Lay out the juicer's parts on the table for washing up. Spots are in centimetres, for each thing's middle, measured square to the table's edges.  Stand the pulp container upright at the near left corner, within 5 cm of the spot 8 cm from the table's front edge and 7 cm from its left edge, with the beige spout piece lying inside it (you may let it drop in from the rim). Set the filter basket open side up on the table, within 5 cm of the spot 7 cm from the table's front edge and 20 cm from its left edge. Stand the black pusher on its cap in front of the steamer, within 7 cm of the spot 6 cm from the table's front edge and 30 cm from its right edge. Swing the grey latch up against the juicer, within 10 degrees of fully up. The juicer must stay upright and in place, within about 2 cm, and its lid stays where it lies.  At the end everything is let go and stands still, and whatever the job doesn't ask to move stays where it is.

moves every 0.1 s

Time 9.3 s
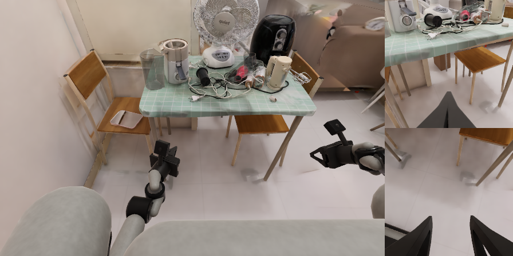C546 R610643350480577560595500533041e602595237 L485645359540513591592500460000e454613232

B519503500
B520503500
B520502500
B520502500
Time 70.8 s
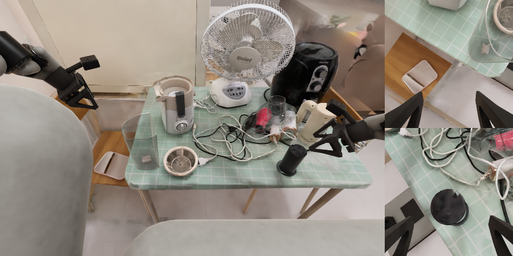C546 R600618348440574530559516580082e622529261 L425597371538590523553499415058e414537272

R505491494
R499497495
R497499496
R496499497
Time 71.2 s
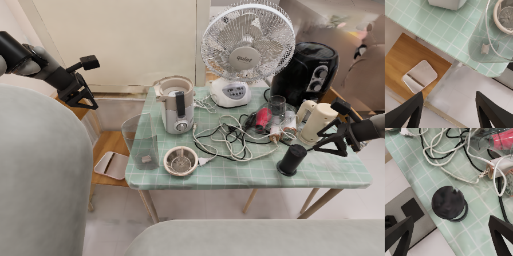C546 R600617348440574530558516580082e622528260 L425597371538590523553499415058e414537272

R497499497
R497500497
R498499498
hold
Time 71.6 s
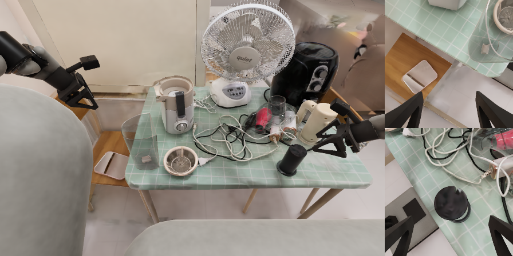C546 R599617347439574529558517580082e622528260 L425597371538590523553499415058e414537272

hold
hold
hold
hold
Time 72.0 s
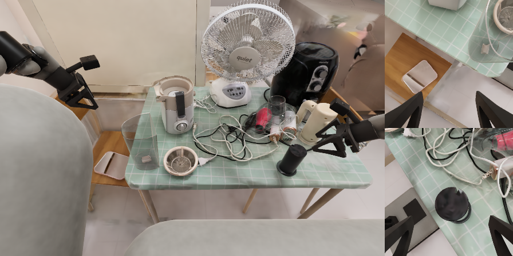C546 R599617347439573529558517580083e622528260 L425597371538590523553499415058e414537272

hold
hold
hold
hold
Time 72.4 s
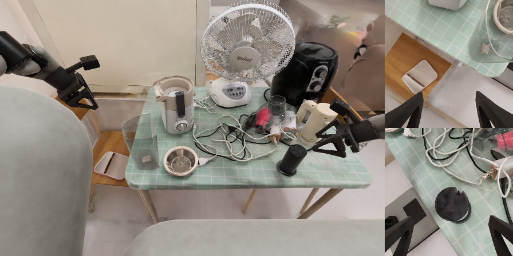C546 R599617347439573529558517580083e622528260 L425597371538590523553499415058e414537272

hold
hold
hold
hold
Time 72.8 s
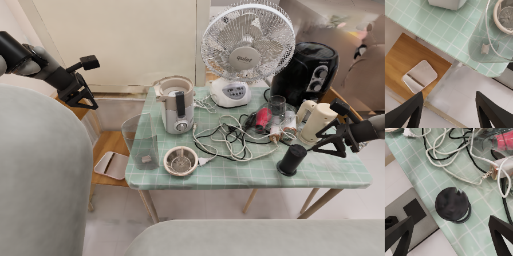C546 R599617347439573529558517580083e622528260 L425597371538590523553499415058e414537272

done
